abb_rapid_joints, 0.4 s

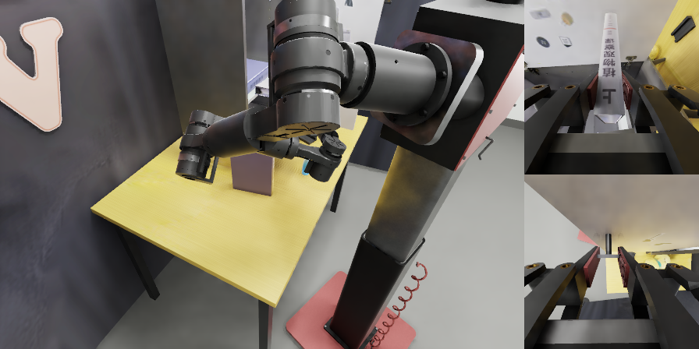R joints -53 26 111 -102 116 128 -45, 380 -342 566, -11 32 -94, 95 32 0, 29. L joints 35 75 16 -113 44 94 -17, 390 -6 387, 81 -57 -11, -6 10 -99, 30. Camera -227 733 855, 56 -51 -66, -67 -74 0
T_ROB_R: MoveAbsJ [-52.9,25.5,110.9,-101.6,115.6,128.4,-45.3], vmax, fine, tool0;
T_ROB_R: g_MoveTo 29.2;
T_ROB_L: MoveAbsJ [35.2,75.4,15.9,-112.6,44.4,93.8,-17.2], vmax, fine, tool0;
T_ROB_L: g_MoveTo 29.8;

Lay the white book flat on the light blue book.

T_ROB_R: g_MoveTo 18.3;
T_ROB_L: MoveAbsJ [34.2,74.2,15.4,-112.0,44.6,92.2,-18.5], vmax, fine, tool0;
T_ROB_L: g_MoveTo 0.0;
